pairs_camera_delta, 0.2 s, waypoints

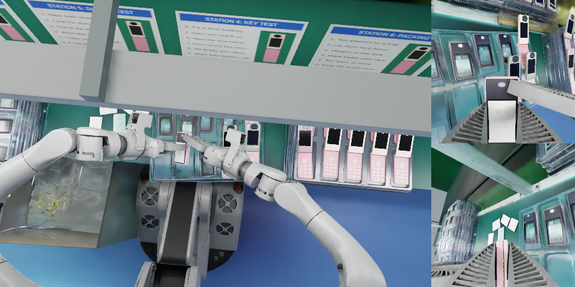R -87 -18 1146, -72 -38 58, 60 7 80, 16. L -124 9 1140, 58 3 82, 81 11 -58, 41. Camera 1328, 0 -15 -99

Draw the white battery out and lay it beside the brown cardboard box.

R: position x=+0 y=+0 z=+0 rotation rx=+0.0 ry=-0.1 rz=+0.0 grip=-16 | L: position x=-1 y=+0 z=+0 rotation rx=-0.4 ry=-0.1 rz=+0.0 grip=-9
